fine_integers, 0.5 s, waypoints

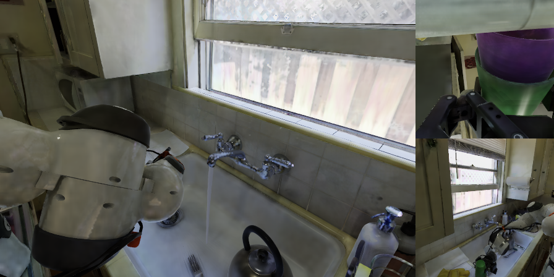R 354 270 82, -23 94 26, -97 -24 2, 68. Camera 163 -532 547, 58 67 -47, 76 -65 1
35368,27043,8230,-11562,9299,15295,6751

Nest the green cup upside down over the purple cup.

35394,27194,6720,-11339,9000,15243,2715
